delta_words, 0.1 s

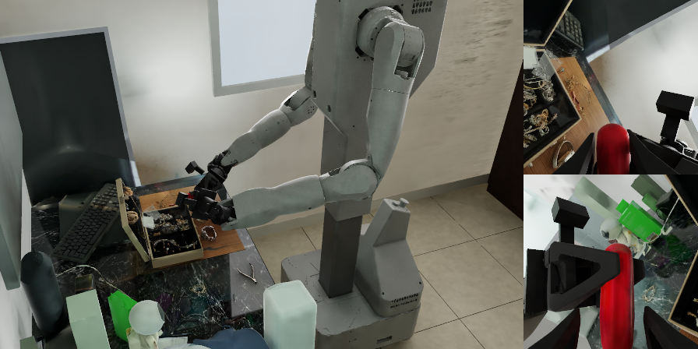R -207 1117 1497, -27 0 -96, -57 81 16, 50. L -242 1105 1477, -58 22 78, 33 -81 48, 25. Base. Camera 1304, 0 56 83, 100 0 0

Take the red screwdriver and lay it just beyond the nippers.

R right 7 down 4 away 20 tipaway 1 ccw 1 close 31 L right 11 down 6 near 9 tipnear 3 cw 2 close 25 B500500500
